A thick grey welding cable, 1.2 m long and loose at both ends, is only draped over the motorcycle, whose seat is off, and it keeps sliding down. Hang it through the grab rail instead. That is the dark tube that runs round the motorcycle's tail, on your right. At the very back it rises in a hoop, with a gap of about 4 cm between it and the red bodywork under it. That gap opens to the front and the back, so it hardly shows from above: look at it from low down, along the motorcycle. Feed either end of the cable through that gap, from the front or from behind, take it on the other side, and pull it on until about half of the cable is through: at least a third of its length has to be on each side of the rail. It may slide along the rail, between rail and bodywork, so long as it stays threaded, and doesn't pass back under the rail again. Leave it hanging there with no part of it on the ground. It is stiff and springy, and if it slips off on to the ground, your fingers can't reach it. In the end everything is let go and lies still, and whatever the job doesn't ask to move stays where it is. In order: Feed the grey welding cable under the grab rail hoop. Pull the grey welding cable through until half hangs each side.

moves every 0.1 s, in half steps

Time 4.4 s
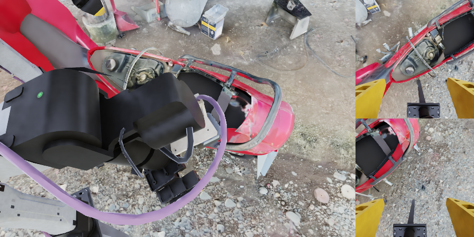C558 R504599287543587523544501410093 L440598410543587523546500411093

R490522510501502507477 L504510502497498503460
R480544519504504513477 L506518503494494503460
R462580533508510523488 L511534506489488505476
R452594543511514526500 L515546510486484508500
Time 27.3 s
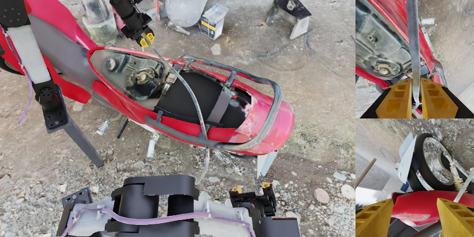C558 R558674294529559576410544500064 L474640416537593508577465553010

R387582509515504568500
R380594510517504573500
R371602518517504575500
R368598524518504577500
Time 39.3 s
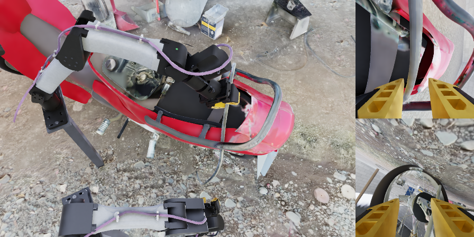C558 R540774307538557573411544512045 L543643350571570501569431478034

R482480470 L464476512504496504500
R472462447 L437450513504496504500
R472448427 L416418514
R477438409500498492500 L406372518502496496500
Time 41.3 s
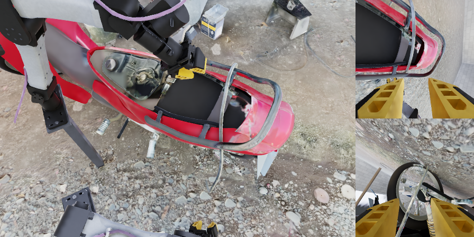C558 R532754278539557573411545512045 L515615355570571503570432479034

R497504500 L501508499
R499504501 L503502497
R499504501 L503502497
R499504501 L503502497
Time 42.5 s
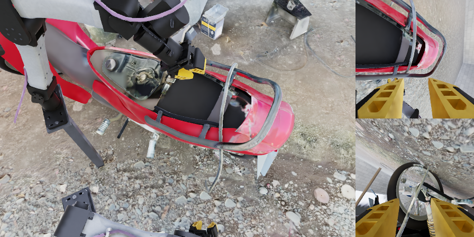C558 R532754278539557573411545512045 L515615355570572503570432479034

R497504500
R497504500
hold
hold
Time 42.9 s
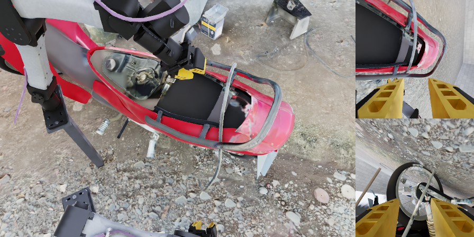C558 R531754278538557573411544512045 L515615355570572503570432479034

hold
R504498499
hold
hold
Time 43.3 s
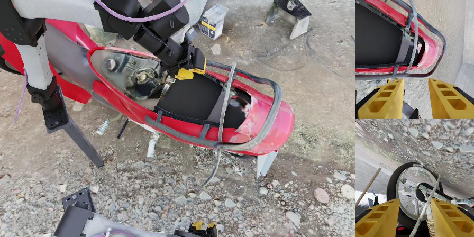C558 R531754278538557573411545512045 L515615355570572503570432479034

hold
hold
hold
hold
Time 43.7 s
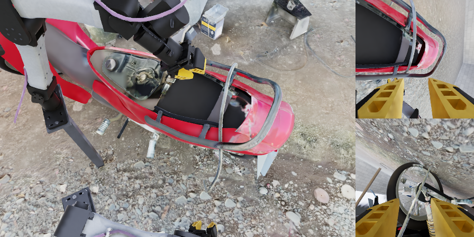C558 R531754278538557573411545512045 L515615355570572503570432479034

hold
hold
hold
hold
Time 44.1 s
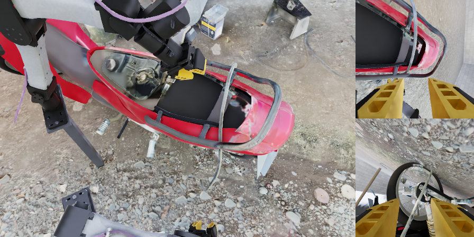C558 R531754278538557573411545512045 L515616355569572503571433479034

hold
hold
hold
hold
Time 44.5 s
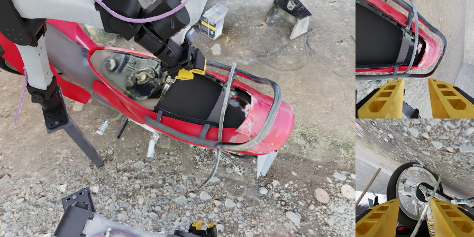C558 R531754278538557573411545512045 L515616355569572503571433479034

hold
hold
hold
hold
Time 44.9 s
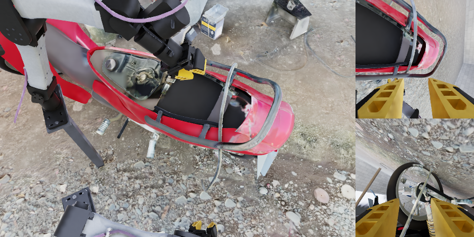C558 R531754278538557573411545512045 L515616355569572503571433479034

hold
hold
hold
hold
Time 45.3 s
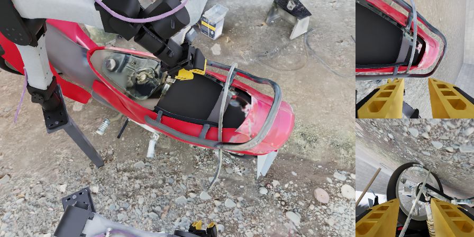C558 R531754278538557573411545512045 L515616355569572503571433479034

hold
hold
hold
hold
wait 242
done
